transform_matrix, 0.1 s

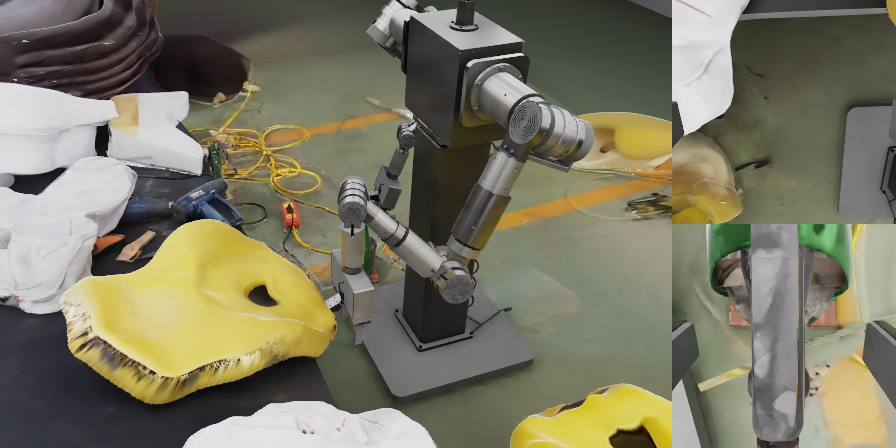R 40 -392 244, 31 -7 -95, -22 -98 0, 65. L 452 422 554, 0 1 -100, -4 -100 -1, 80. Camera 872 1474 1597, -28 -78 -56, -94 34 0
right matrix: 0.927 -0.220 0.305 0.040 -0.210 -0.976 -0.065 -0.392 0.312 -0.004 -0.950 0.244; gripper: 0.065
left matrix: 0.999 -0.037 -0.001 0.452 -0.037 -0.999 0.008 0.422 -0.001 -0.008 -1.000 0.554; gripper: 0.080

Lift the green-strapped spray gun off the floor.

right matrix: 0.927 -0.216 0.307 0.049 -0.206 -0.976 -0.067 -0.394 0.315 -0.001 -0.949 0.222; gripper: 0.058
left matrix: 0.999 -0.036 -0.001 0.452 -0.036 -0.999 0.009 0.422 -0.001 -0.009 -1.000 0.554
